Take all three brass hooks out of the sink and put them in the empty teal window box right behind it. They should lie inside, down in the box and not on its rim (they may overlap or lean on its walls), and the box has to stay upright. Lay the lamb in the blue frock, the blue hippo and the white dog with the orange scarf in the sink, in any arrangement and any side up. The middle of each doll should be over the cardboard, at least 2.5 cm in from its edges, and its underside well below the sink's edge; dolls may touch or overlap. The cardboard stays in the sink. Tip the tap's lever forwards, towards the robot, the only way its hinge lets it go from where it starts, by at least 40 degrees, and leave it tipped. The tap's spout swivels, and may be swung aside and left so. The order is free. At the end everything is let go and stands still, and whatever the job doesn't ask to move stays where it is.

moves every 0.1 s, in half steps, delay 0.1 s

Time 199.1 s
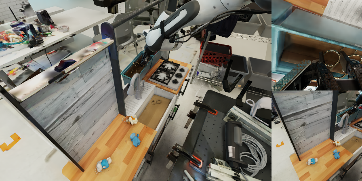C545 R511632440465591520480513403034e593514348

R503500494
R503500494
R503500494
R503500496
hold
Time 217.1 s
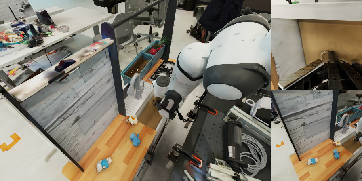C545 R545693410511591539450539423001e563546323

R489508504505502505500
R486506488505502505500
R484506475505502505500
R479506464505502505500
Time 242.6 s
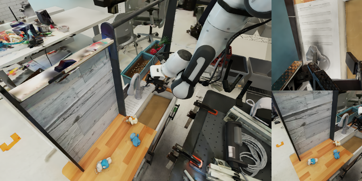C545 R524657408465589530571546447055e587514345

R521504495495500491500
R517502497497500493500
R516502499497500493500
R514502498497500493500
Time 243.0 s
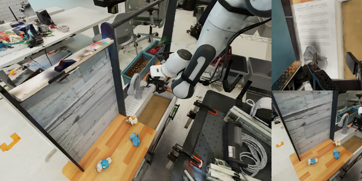C545 R525657407466589530572545446055e587514344

R514502498497500493500
R512500500
R510500500
R506500499
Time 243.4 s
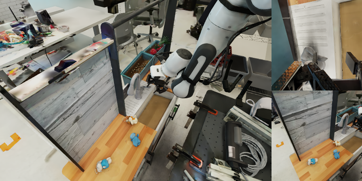C545 R526657407469590529573543446055e587513344

hold
hold
hold
hold
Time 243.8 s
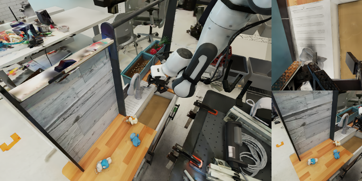C545 R527657407469591529573542447055e587513344

hold
hold
hold
hold
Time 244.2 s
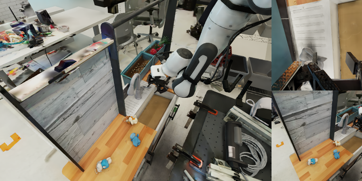C545 R527657407469591529573542446055e588512344

R508476489500500500511
R520452475498500500511
R526452447494504499508
R532456424492506499500
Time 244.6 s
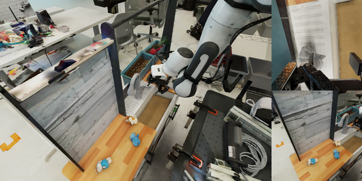C545 R528654405469591528573541445066e588509343

R531468416490508498500
R510478408490508500500
R488484407492510501500
R472488409492512501500
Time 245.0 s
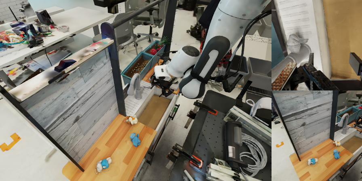C545 R531652392472593522571536440066e587502339

R472490435496510501500
R467490440496508501500
R465492442496510499500
R460492435496510499500
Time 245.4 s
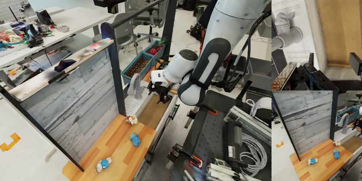C545 R526652380473594519569533436066e583499334

R467494450496508499500
R464494444496508497500
R465494442494510497500
R458496433494512497500
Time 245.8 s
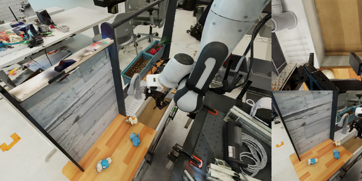C545 R520652370474595517567531432066e578498328

R468494448496510497500
R464496446494510497500
R462496444494510497500
R455496436492512497500
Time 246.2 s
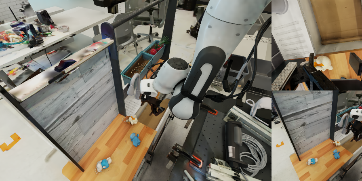C545 R515652360476596514565527429066e574497323

R463496452494508497500
R456498447494510497500
R450498444492512497500
R442500440490512496500
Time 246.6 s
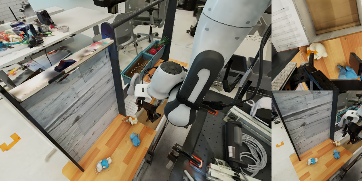C545 R510652350478597512562523425066e571496317

R434502433490514496500
R430504432488514496500
R433506439488514496500
R431510439488514496500
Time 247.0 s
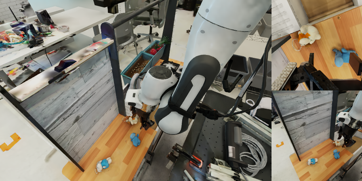C545 R502652339482598507558517420066e568496312

R429514438488516496500
R432516445488514498500
R426522440488516498500
R425526438488516496500
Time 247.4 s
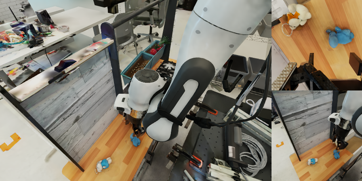C545 R494651330485599503553511416066e565497307

R428528442488516496500
R423528437488516496500
R421528435486516496500
R426528440488514496500
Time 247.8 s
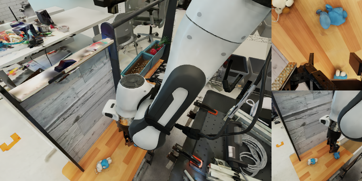C545 R486652320488599498547504412066e562500303

R423528437488516496500
R423530437488516496500
R427530438488516498500e470558485
R440528454490510498500
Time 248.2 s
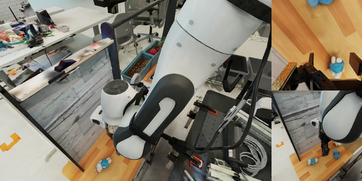C545 R478653311491599494541499409066e559504300

R449528462490510498500
R454526471492508499500
R454524471492508499500
R456522469494508499500
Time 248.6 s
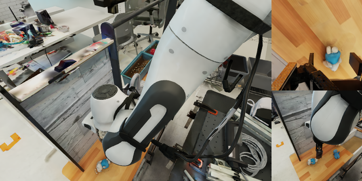C545 R473654306493599491537495407066e557507299

R460522471494506499500
R464522472494506501500
R468522475494506501500
R469522475494506501500
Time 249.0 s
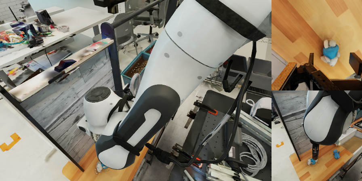C545 R470655303493599490535493407066e556509298

R469522475494506501500
R471520477494504501500
R474518482494504501500
R478518484
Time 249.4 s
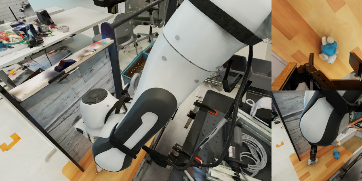C545 R469655302494599490534492406066e556510298

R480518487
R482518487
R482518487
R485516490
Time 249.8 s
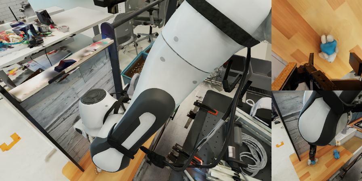C545 R468656301494599488532491406066e555512297

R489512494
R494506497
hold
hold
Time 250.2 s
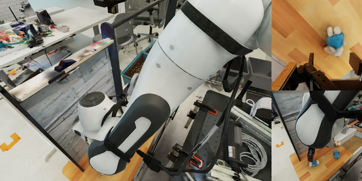C545 R466658300493599487532490406066e554514297

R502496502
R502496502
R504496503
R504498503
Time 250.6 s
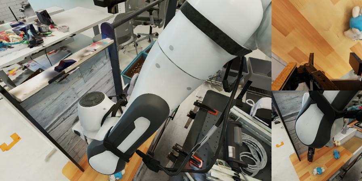C545 R466658300493599487533490406066e554514297

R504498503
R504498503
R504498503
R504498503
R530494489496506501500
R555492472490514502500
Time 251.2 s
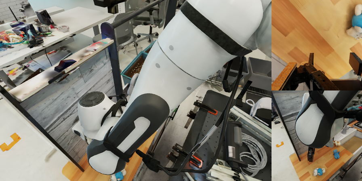C545 R466658300493599487532490406066e555513298

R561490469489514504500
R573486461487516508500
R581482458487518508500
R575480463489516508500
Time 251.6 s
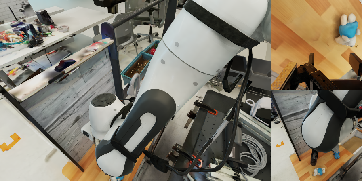C545 R475659295491598480524483404066e556510300

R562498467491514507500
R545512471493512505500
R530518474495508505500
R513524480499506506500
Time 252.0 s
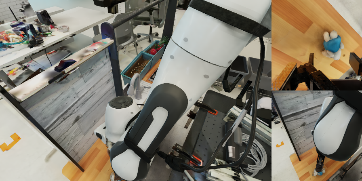C545 R483660290489596476519478404066e558508303

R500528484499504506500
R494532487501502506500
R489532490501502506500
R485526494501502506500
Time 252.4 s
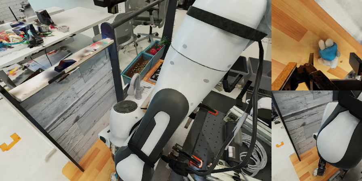C545 R485664288489596476518478404066e558509304

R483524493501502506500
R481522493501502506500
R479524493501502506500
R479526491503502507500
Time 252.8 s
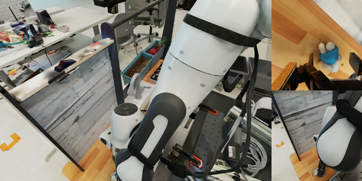C545 R485666288489596475518477404066e557512304

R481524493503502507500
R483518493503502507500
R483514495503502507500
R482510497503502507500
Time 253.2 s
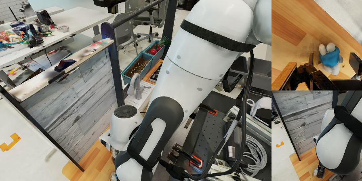C545 R485668287489596475518477404066e556513304

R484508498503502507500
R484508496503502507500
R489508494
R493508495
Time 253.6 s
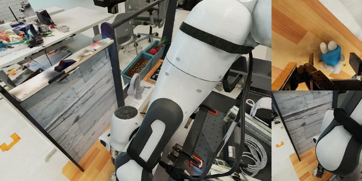C545 R483668287487596476518479404066e556514304

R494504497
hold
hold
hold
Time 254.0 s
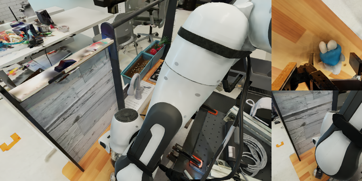C545 R482669287486596476518479404066e556515303

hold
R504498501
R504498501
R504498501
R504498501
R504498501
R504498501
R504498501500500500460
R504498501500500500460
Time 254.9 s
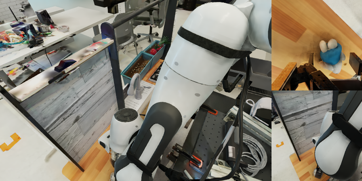C545 R482669287486596477518479404063e556515303

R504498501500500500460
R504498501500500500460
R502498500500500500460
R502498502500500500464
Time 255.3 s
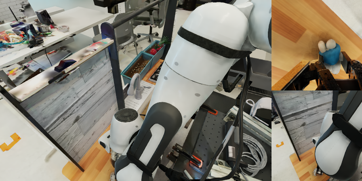C545 R482669287486596476517479404035e556515304

R502498500500500500466
R500498500500500500466
R500496500500500500466
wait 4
R507460509
R513424520
